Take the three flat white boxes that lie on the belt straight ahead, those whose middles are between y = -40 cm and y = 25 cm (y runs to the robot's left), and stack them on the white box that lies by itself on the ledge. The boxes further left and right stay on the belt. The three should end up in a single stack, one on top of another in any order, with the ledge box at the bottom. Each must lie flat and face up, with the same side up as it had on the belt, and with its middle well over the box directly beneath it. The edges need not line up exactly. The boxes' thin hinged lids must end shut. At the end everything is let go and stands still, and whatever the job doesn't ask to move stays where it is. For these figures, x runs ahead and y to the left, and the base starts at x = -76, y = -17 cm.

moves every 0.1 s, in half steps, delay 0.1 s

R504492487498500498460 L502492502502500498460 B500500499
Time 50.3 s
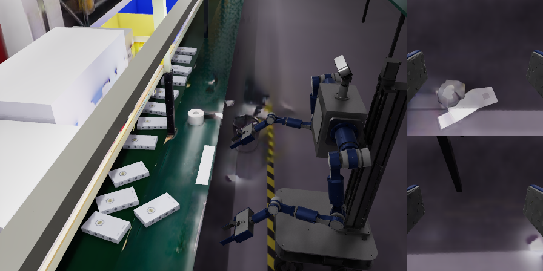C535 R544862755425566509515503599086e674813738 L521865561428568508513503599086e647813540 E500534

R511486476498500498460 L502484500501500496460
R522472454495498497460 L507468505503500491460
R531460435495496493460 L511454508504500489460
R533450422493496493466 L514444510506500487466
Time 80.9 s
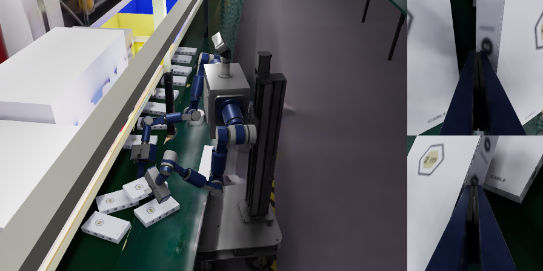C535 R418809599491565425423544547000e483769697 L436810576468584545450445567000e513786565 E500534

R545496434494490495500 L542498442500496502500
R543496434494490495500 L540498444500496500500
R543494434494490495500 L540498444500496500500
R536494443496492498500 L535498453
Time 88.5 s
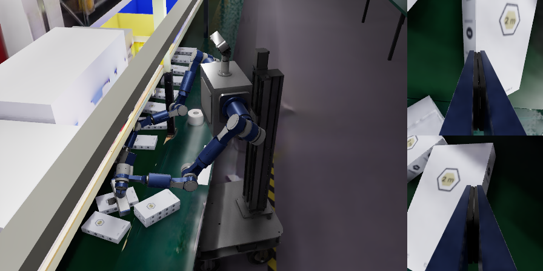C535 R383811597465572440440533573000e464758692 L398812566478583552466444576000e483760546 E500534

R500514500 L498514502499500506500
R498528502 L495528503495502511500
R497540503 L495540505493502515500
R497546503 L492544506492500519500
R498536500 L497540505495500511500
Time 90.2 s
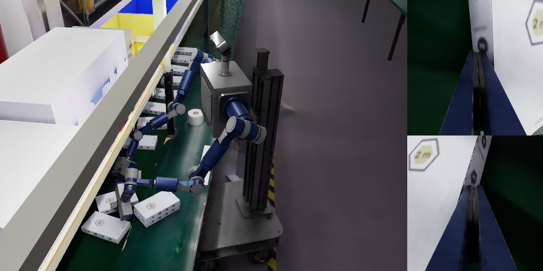C535 R384823595464573441440531574000e463756691 L395824569467583545474446580000e489767551 E500534

R505468495 L500468508
R503454495 L498454508
R503444495 L500444508
R503452495 L498452508
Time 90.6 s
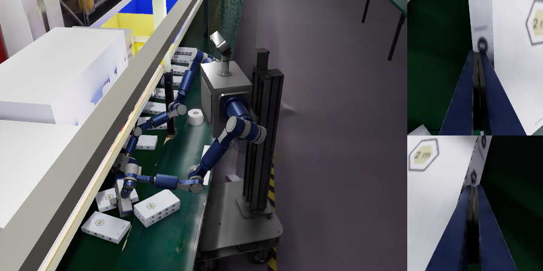C535 R384815595465573441440531574000e464756691 L395815569467583545473446580000e488766551 E500534

R503462495 L501464506
R505480495 L501480506
R503492495 L498494508
R503496495 L500496508
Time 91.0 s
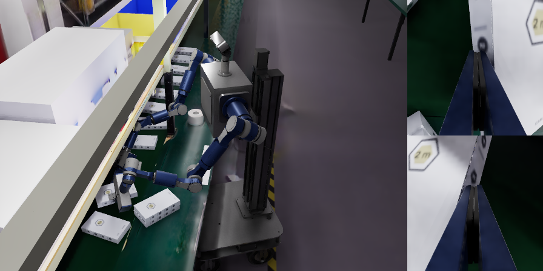C535 R384810595464573441440531574000e464756690 L395811569467583545474446580000e487765551 E500534

R503494495 L500496508
R503496495 L500498508
R503496495 L498496508
R503496495 L499496506
R503496495 L501496506
R505496495 L500496508
R503496495 L498496508
R503496495 L498496508
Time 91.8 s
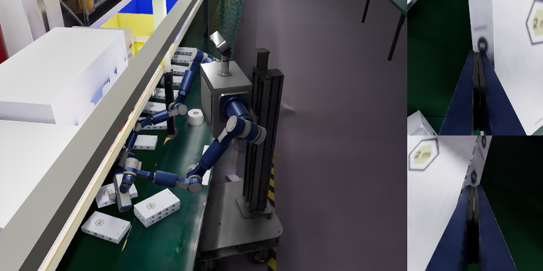C535 R384811595464573441440531574000e464756690 L395811569467583545474446580000e487765551 E500534

R503494495 L500498508
R503496495 L501496506
R503496495 L501496506
R505496495 L498496508
R505496495 L498496508
R503496495 L500498508
R503494495 L500498508
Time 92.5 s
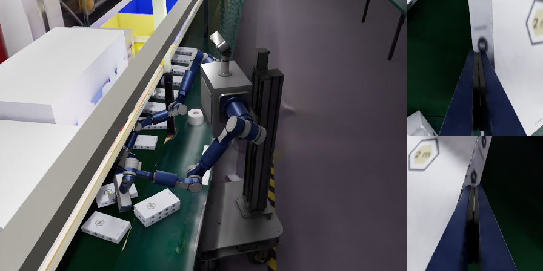C535 R384811595464573441440531574000e465756690 L395811569467583545474446580000e488766551 E500534

R503494495 L499498506
R503496495 L499496506
R512492491497498497500 L509490506
R519486488497494497500 L518486502502498500500
R532478485493490496500 L531480497504496501500
R543472481491486496500 L545476494504494501500
R550470481489484495500 L553474494504494501500
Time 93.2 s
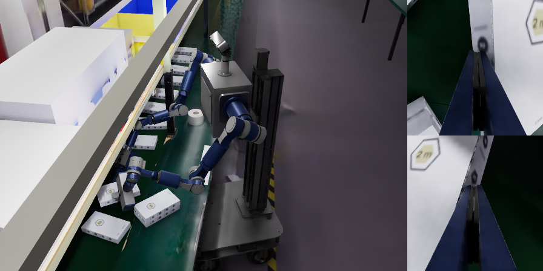C535 R389806593470571436436534569000e466758691 L401806567465582545472445578000e492769551 E500534

R554468478487484493500 L559470491504494501500
R554472478487484493500 L559476491504492501500
R554476478489482493500 L560480489503492503500
R554484478489482493500 L560488489503494503500
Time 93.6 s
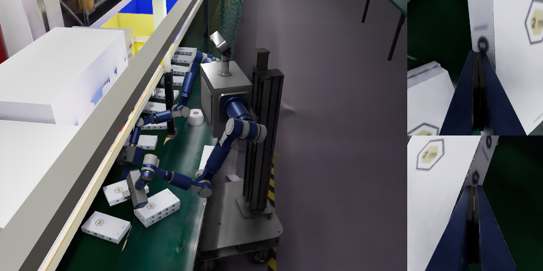C535 R400801589481566428429542557000e469760692 L414801564461581544468443576000e500775553 E500534

R558488478487482493500 L562492489506494501500
R558496478488482491500 L559498491506492501500
R556498478490482491500 L559502491504492501500
R556500478490482491500 L562504489504492501500
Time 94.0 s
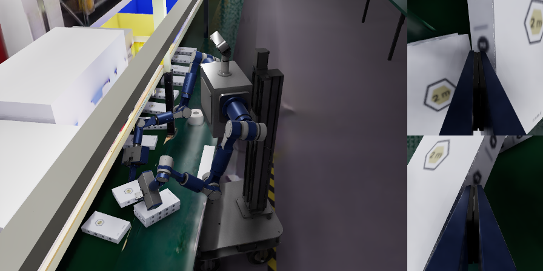C535 R412801584495561421425549543000e470762692 L427801561458579544464441572000e510781555 E500534

R557500476490482491500 L562504489503492503500
R556500478490482491500 L562504489504494501500
R558498478490482491500 L560502489504494501500
R552498479490482491500 L556502490503492503500
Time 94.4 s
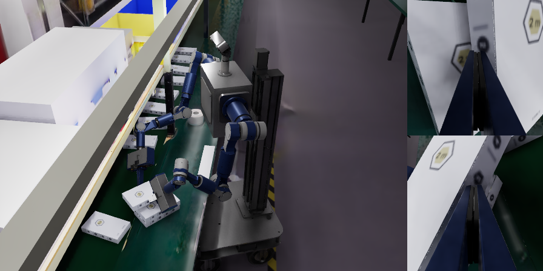C535 R423801580509555417422556529000e471762692 L440801558454578543460439568000e521785558 E500534

R550500481490484491500 L553502492503492503500
R538504484493488494500 L540508495
R529512488495490497500 L529516498502498500500
R516520493497496497500 L514522501
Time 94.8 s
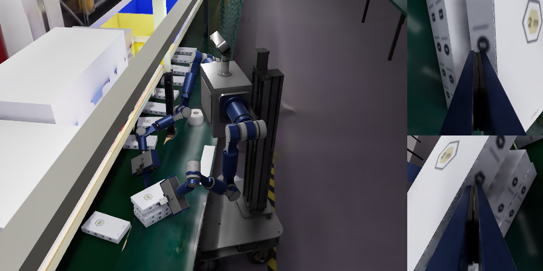C535 R432803577519550415422560518000e470761691 L450803556451577542458438565000e529787560 E500534

R507522495 L503526503
R505518497 L499522504
R504514499 L499516504
R502510498 L499510504
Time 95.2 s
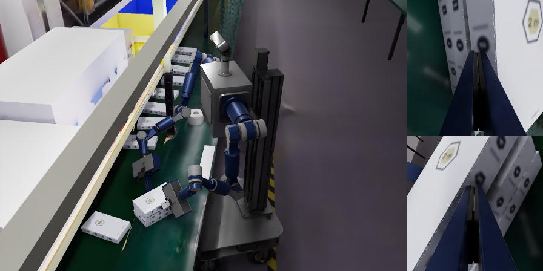C535 R432808576519549415423561518000e469760691 L450808555451577541457437565000e533787562 E500534

R502508498 L499508504
R503502497 L499504504
R503498497
R502496498 L499498504
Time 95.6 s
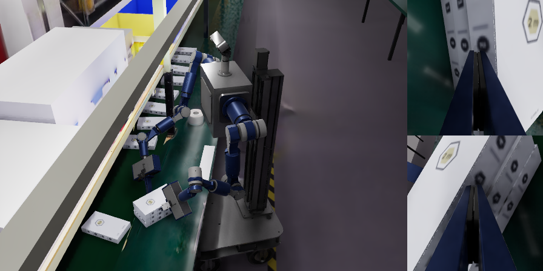C535 R432810576520549415423561518000e469760691 L450810555451577541457438565000e534788562 E500534

R502494498 L499498504
R503496497 L499498504
R502496498 L499498504
R502496498 L499496504
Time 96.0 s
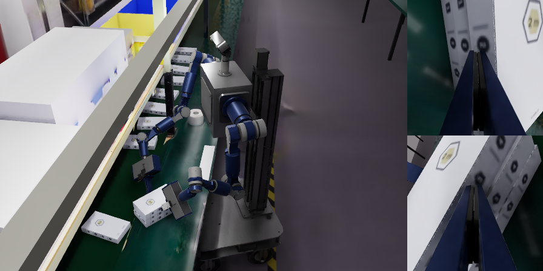C535 R432809576520549415423561518000e469760691 L450810555451577541457437565000e534788562 E500534

R504496499 L499496504
R504496499 L499498504
R503498497 L499498504
R503496497 L499498504
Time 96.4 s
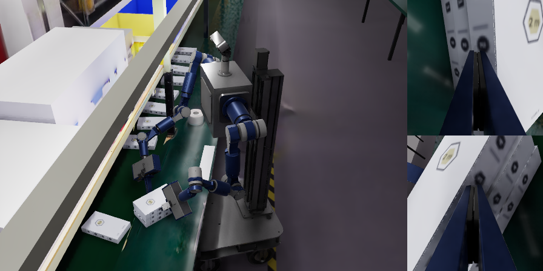C535 R432810576520549415423561518000e469760691 L450810555451577541457437565000e534788562 E500534

R502496498 L499498504
R502496498 L499498504
R502498498 L497496503
R502496498 L499496504
R502496498 L499498504
R502496498 L499498504
R500498502 L502498500
R495502505 L505500497
R490502508 L505500495
